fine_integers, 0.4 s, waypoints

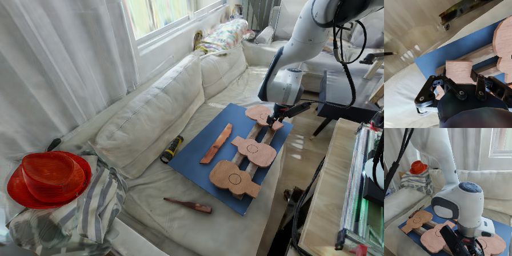R 399 -327 130, 0 -2 -100, 40 91 -2, 72. Camera 261 548 856, 49 -54 -68, -78 -62 -7
39938,-32668,12956,6492,30724,-294,7229

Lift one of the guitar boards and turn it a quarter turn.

42003,-30247,13999,14467,27927,0,3157
